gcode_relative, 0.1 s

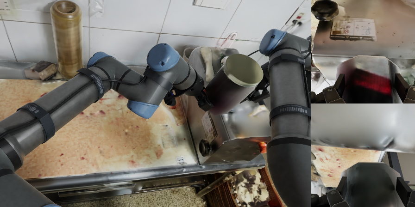R 443 -511 390, -6 60 -80, -100 -10 0, 72. L 428 -393 381, 7 -73 -68, 99 10 0, 73. Camera 5 1 969, 54 -27 -80, -16 -96 22

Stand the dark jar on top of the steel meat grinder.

T1 G91 G1 X-0.8 Y-5.4 Z0.4 A0.0 B0.0 C0.0 S71.8
T2 G91 G1 X-0.6 Y-5.6 Z0.2 A0.0 B0.0 C0.0 S71.8
